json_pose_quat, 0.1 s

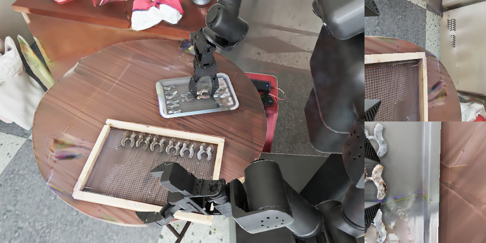R 331 -266 13, 0 0 -100, -96 -28 0, 57. L 480 222 133, 80 -14 -59, -17 -99 2, 108. Camera 347 520 846, 5 -61 -79, -100 -8 0
{"right": {"position": [0.331, -0.266, 0.013], "rotation": [0.001, 0.799, -0.601, 0.001], "gripper": 0.057}, "left": {"position": [0.480, 0.222, 0.133], "rotation": [0.045, 0.888, -0.070, 0.453], "gripper": 0.108}}

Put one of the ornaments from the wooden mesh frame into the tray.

{"right": {"position": [0.331, -0.265, 0.036], "rotation": [0.001, 0.798, -0.602, 0.001], "gripper": 0.056}}
